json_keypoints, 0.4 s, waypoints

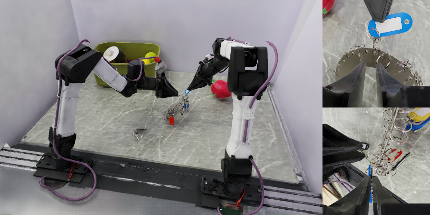R 371 -126 167, 12 66 -74, -3 -75 -67, 4. L 361 -63 141, 19 -98 -9, -98 -19 2, 14. Camera -452 -143 705, 77 14 -62, 17 -98 0
{"right": {"points": [355.8, -205.3, 256.5, 371.1, -117.7, 175.1, 370.3, -135.2, 159.5]}, "left": {"points": [337.7, 54.6, 151.5, 344.1, -66.0, 141.5, 377.1, -59.5, 140.7]}}

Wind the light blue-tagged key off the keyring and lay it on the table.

{"right": {"points": [356.7, -205.6, 259.4, 373.1, -118.9, 177.5, 372.6, -133.8, 164.2]}, "left": {"points": [338.1, 54.4, 152.2, 345.1, -66.1, 142.5, 377.2, -59.7, 141.7]}}
